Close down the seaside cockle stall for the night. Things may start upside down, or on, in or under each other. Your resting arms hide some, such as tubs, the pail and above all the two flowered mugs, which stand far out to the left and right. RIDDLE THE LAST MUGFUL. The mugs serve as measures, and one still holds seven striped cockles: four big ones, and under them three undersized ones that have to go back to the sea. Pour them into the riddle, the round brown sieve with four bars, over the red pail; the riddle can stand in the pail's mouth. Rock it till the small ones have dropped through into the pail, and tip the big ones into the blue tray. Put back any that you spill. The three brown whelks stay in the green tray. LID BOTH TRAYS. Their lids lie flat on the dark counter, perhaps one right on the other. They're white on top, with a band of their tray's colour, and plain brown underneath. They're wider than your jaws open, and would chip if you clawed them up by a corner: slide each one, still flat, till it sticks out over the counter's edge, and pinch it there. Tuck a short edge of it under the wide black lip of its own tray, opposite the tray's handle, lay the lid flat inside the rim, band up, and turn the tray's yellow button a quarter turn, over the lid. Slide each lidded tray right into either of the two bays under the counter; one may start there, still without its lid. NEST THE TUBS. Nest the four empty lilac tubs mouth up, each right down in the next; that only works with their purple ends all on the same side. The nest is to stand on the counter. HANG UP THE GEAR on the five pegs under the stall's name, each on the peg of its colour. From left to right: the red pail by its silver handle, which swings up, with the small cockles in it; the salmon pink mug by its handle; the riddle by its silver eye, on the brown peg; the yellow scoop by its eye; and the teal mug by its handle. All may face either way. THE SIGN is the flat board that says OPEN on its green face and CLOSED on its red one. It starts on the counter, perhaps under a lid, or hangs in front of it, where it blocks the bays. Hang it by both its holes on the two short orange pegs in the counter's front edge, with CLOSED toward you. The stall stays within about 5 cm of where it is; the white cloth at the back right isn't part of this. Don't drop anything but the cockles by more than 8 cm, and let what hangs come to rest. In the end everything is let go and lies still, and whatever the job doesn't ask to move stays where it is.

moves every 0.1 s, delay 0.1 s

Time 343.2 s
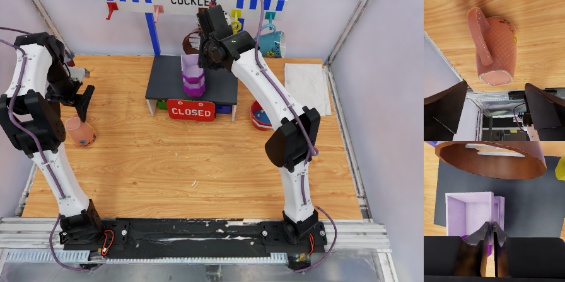C563 R501656398475568569596526509005 L392686364498599488599500486084

hold
hold
hold
R500502500
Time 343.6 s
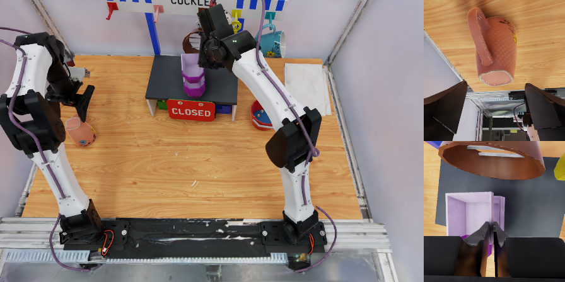C563 R501655398475568569596526509005 L392686364498599488599500486084

R499502500
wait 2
R500506502501501501495
R500511503502503502495
R500515502502503501495
R499511502502502501495
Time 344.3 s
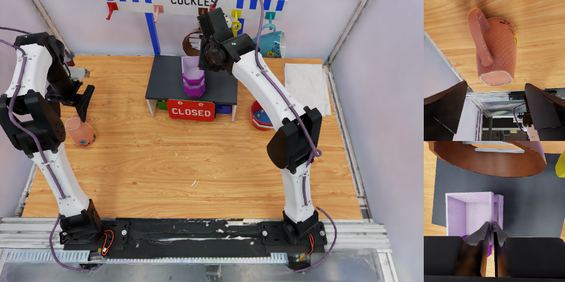C563 R501659397476569568596526508005 L392686364498599488599500486084

R498504504504502502495
R499500504504501502495
R499500503503501502495
R499499503
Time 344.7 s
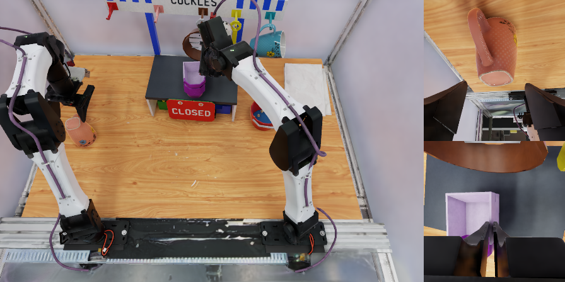C563 R502664398477569569596525507005 L392686364498599488599500486084

R500502502
R500505500501501501495
R500502500
hold
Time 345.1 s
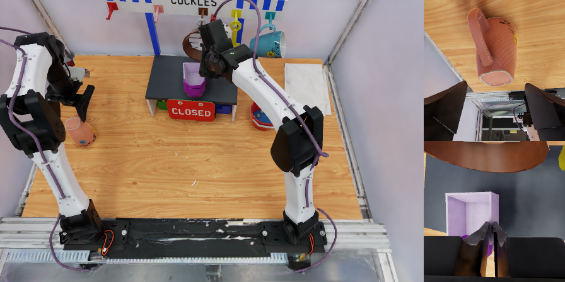C563 R502665398477568570596526507005 L392686364498599488599500486084

hold
hold
hold
R500500501500500500521 L498509501502501500500
R500500501500500500521 L497517503504502501500
